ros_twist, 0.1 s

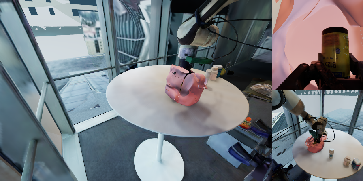R 624 52 57, -16 22 -96, 27 95 17, 47. Camera 270 570 382, 74 -44 -51, -52 -85 -4

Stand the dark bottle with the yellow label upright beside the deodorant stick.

twist: {linear: {x: -0.030, y: -0.077, z: 0.203}, angular: {x: -0.20, y: -0.40, z: 0.12}}
gripper: {position: 0.007}
